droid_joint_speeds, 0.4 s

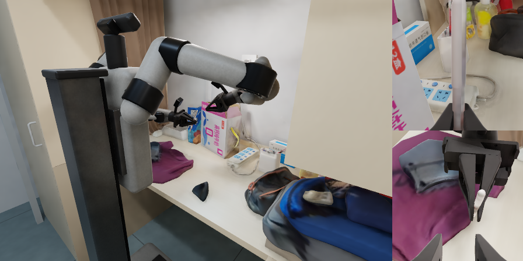R joints -53 65 -55 -107 43 -15 -71, 383 -56 298, -27 85 -46, 91 37 16, 20. L joints -37 66 -70 -112 38 -31 -23, 384 36 211, 30 -95 -11, -95 -28 -14, 5. Camera -359 -616 526, 71 61 -34, 65 -76 0

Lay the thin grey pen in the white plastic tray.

[-0.27, 0.16, 0.06, 0.22, -0.57, 0.24, -0.22, 0.77, -0.52, 0.64, -0.12, -0.26, 0.13, 0.80, -0.12, 1.00]
